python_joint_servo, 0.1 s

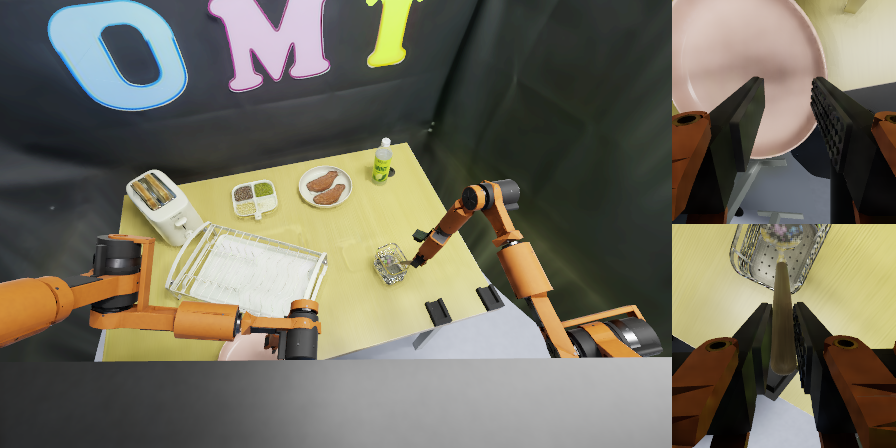R joints 131 -79 -110 -65 26 95 -36, 489 -246 169, 9 11 -99, 77 -63 0, 13. L joints -127 -94 8 78 142 94 -90, 265 131 106, 1 25 -97, -1 -97 -25, 31. Torso joints 176. Base. Camera 58 2 983, 57 -2 -82, -1 -100 1
right.servo_j([2.292, -1.384, -1.927, -1.134, 0.462, 1.662, -0.633])
right.gripper.move(0.013)
left.servo_j([-2.224, -1.642, 0.132, 1.363, 2.478, 1.636, -1.578])
left.gripper.move(0.031)
torso.move(0.176)
base.move(0.000, 0.000, 0.000)

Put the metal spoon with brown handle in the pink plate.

right.servo_j([2.308, -1.374, -1.910, -1.214, 0.471, 1.756, -0.612])
right.gripper.move(0.000)
left.servo_j([-2.312, -1.528, 0.152, 1.541, 2.424, 1.641, -1.598])
left.gripper.move(0.032)
